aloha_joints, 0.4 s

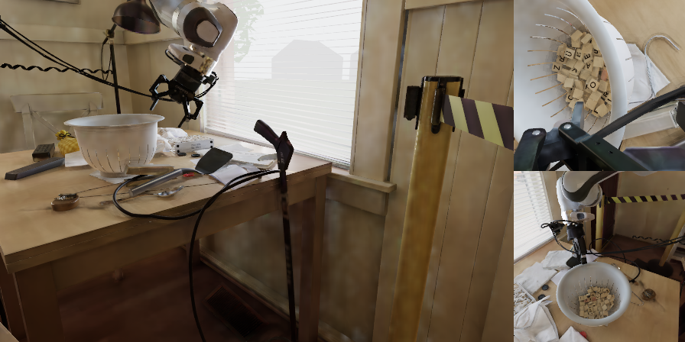R joints -18 46 24 -78 10 102 140, 643 100 159, -32 46 -83, 51 -65 -56, 88. Camera -23 -702 293, 78 56 -28, 58 -81 0
[-0.317, 0.805, 0.414, -1.366, 0.182, 1.781, 2.450, 1.00]

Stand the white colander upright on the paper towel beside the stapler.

[-0.319, 0.756, 0.406, -1.282, 0.181, 1.642, 2.476, 1.00]
